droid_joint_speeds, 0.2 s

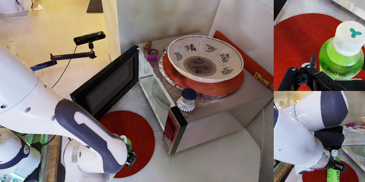R joints -23 12 -5 -148 84 130 26, 445 -70 125, 48 60 -64, 78 -63 0, 81. Camera 414 -394 851, 17 64 -74, 97 -26 0

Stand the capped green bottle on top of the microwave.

[-0.03, 0.00, 0.02, 0.00, 0.00, 0.00, 0.00, 0.07]
